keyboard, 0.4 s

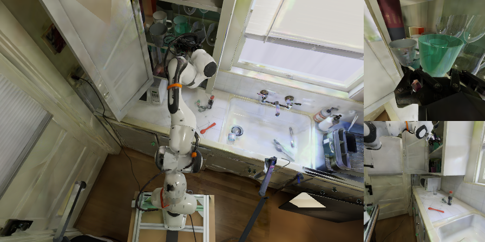R 12 775 889, -35 32 88, 93 0 37, 73. Camera 1493, 1 89 45, 100 -1 0

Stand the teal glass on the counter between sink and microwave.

> d2 r16 s5 x40
